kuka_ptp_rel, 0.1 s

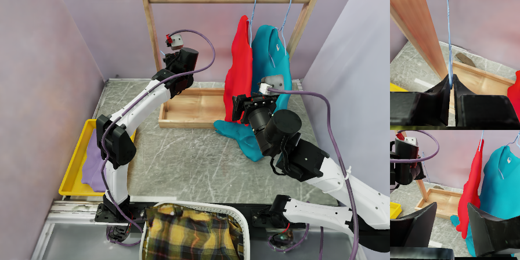R joints 58 52 65 -8 45 -3, 245 -133 425, 97 23 7, 23 -97 0, 60. L joints -35 114 115 -29 -54 -21, 499 115 313, 89 37 -27, 37 -93 -3, 3. Camera -185 -11 884, 56 4 -83, 3 -100 -2

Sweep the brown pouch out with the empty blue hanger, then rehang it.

R: GRIP(61.6)
L: PTP_REL {A1 -0.01, A2 0.05, A3 0.15, A4 -0.09, A5 0.00, A6 -0.01}
L: GRIP(0.0)
